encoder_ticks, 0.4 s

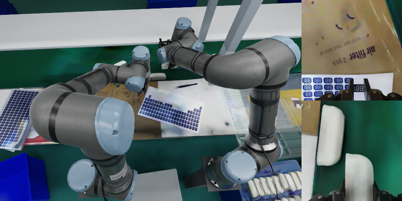R joints -65 -123 -91 -54 99 -70, 646 -108 49, -2 15 -99, 100 9 -1, 39. L joints -103 -103 -116 -50 90 -82, 457 58 65, 0 0 -100, 93 -38 0, 18. Camera -82 36 949, 47 -1 -88, -5 -100 -1
1304,651,1017,1434,3169,1249,39,871,871,726,1476,3071,1120,18

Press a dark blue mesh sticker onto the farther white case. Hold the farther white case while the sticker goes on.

1308,684,1017,1421,3160,1381,0,871,871,726,1476,3071,1120,0
